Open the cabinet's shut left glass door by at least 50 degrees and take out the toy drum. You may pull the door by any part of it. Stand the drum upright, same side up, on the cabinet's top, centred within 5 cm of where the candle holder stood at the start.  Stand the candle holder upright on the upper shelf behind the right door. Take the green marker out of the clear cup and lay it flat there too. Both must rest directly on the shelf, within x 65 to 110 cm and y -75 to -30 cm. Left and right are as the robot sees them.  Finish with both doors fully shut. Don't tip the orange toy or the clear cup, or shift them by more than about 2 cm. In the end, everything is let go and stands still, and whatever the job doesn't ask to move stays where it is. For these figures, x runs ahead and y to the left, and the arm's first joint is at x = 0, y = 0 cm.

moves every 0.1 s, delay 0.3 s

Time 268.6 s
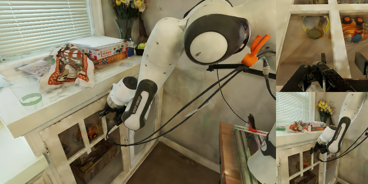C531 R449638416452578540437500423056e542515347

hold
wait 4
R501499499500500499460
R501499499500500499460
R501499499500500499460
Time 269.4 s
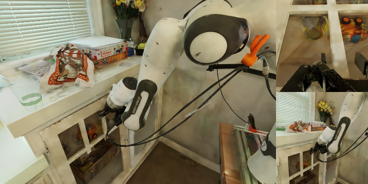C531 R449639415452578539437500423056e542515347

R501499499500500499460
R503499497500501499465
R505499495500502499474
R513499486500506499474
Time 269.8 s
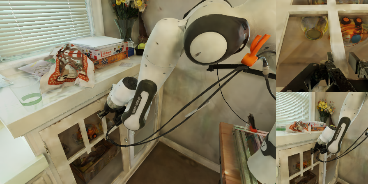C531 R449639415452578539437500423026e542515347

R521499478500511499474
R529499467500516499490
R535499459500519500490
R537499453499520500490
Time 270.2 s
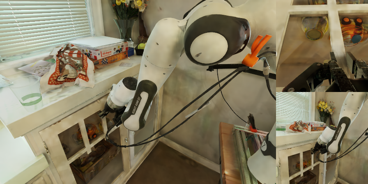C531 R450639415453578540435500424025e541515344

R536499450499520500490
R532499449500519500490
R529499449500519500490
R525499450501518501490
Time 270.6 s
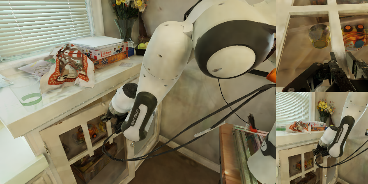C531 R459639406461579548423500437025e540513327

R521499450502518501490
R518499450503518501490
R516499449503519501490
R513499445504520501490
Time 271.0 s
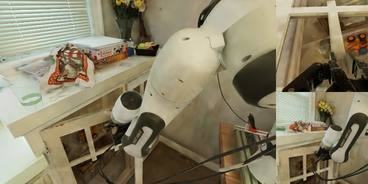C531 R469639390474580553410500456025e545514302

R511499442504521500490
R507499439505522500490
R504499439505523500490
R500499444505522501490
